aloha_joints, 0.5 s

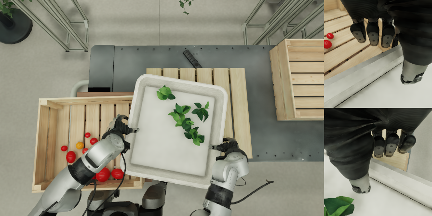R joints -34 -56 23 51 8 45 34, 276 -396 359, 20 56 -80, 32 -81 -49, 51, tips -4 59 141, -6 126 144, -14 81 89, -26 80 83, -44 85 83. L joints -79 -9 -58 65 -59 67 33, 353 -86 360, 5 -66 -75, 67 58 -47, 50, tips -6 61 141, -4 126 141, 6 83 88, 19 85 82, 36 92 81. Camera 306 -191 1027, 17 -1 -99, -2 -100 1
[-1.377, -0.159, -1.020, 1.133, -1.032, 1.164, 0.569, 0.62, -0.006, 0.061, 0.141, -0.004, 0.126, 0.141, 0.006, 0.083, 0.088, 0.019, 0.085, 0.082, 0.036, 0.092, 0.081, -0.590, -0.976, 0.403, 0.896, 0.146, 0.778, 0.600, 0.64, -0.004, 0.059, 0.141, -0.006, 0.126, 0.144, -0.014, 0.081, 0.089, -0.026, 0.080, 0.083, -0.044, 0.085, 0.083]

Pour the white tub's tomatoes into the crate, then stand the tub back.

[-1.305, -0.043, -0.910, 0.854, -1.131, 1.263, 0.808, 0.85, -0.008, 0.055, 0.141, -0.006, 0.134, 0.141, 0.006, 0.083, 0.088, 0.019, 0.085, 0.082, 0.036, 0.092, 0.081, -0.529, -1.053, 0.359, 0.744, 0.197, 0.830, 0.609, 0.86, -0.002, 0.052, 0.141, -0.004, 0.135, 0.144, -0.014, 0.081, 0.089, -0.026, 0.080, 0.083, -0.044, 0.085, 0.083]
